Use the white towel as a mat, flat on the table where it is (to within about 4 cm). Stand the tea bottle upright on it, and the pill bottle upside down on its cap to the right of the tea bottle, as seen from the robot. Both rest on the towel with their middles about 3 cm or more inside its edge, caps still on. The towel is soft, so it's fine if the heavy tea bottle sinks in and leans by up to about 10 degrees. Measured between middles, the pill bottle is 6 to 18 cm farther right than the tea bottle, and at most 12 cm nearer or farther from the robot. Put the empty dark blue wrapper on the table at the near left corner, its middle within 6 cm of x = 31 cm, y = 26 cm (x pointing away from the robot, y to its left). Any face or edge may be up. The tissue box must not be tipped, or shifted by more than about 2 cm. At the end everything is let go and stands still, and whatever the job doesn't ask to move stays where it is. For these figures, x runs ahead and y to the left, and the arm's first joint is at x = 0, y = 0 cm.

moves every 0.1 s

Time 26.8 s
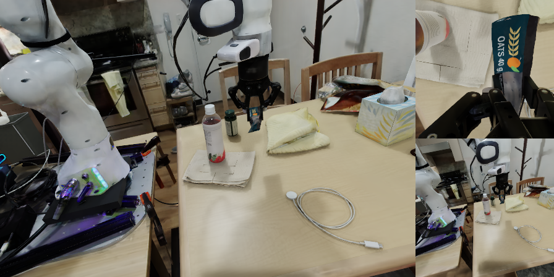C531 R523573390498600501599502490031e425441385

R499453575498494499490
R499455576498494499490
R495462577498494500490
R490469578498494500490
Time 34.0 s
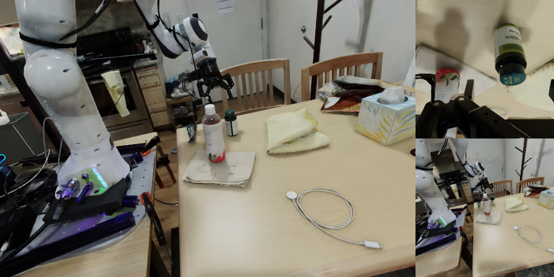C531 R503587454522583448592500540087e437452414

R502510508
R501509506
R502506503
R502502501
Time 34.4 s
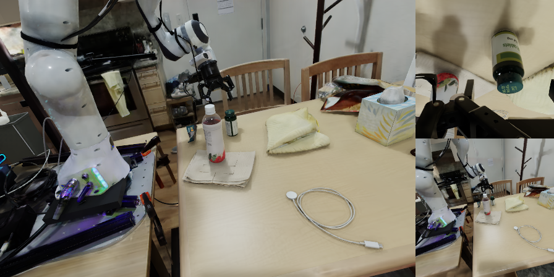C531 R503590456522582448592501540087e439454417

hold
R500498500
R499498500
R498498499
R498498499
R498498499
R498498499
R498498499
R498498499
R498498499
R498498499
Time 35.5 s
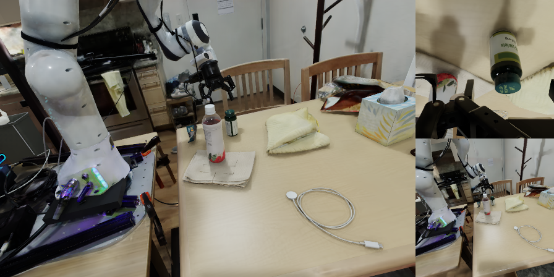C531 R504590456522582448592500540087e439454417

R498499499
R498499499
R498500499
hold
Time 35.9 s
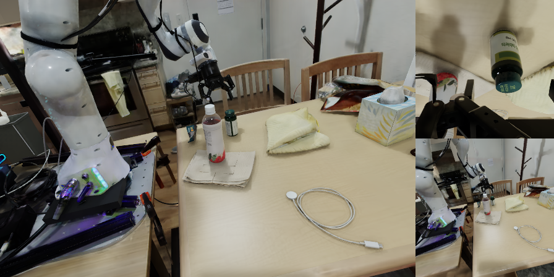C531 R503589456523582448592500540087e439454416

hold
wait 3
R503510496
R506518491
R510531485
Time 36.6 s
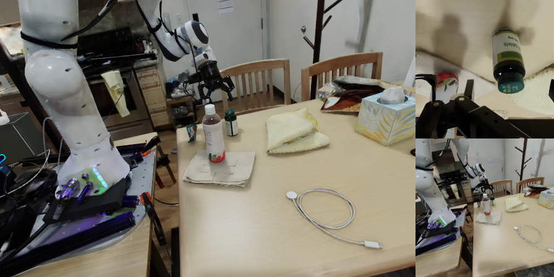C531 R503590455523582448591501541087e439454416

R515542480
R515546479
R514545480
R512538485
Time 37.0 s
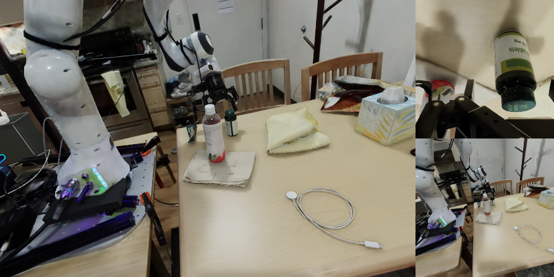C531 R506601448522582448591501541087e444457417

R510531490
R508521495500501499495e508512511
R507514499500501498495e504509510
R506509501
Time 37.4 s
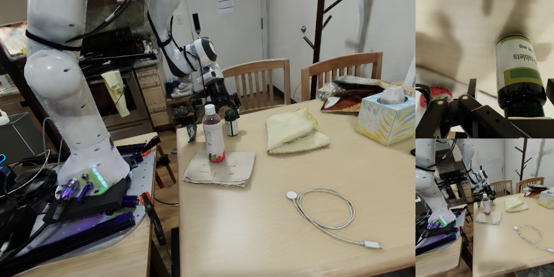C531 R507605445522583448591501540081e446460418

R505507503
R504506503
R505506502
R504506502
